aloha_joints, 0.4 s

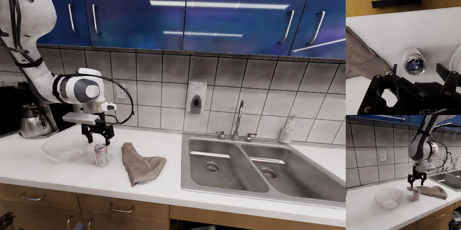R joints 5 23 0 -130 1 152 5, 527 40 119, -2 0 -100, 6 100 0, 87. Camera 34 -348 461, 95 7 -31, 9 -99 6
[0.085, 0.396, -0.008, -2.277, 0.014, 2.652, 0.080, 1.00]

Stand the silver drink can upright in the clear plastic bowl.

[0.083, 0.485, -0.006, -2.263, 0.016, 2.751, 0.078, 1.00]
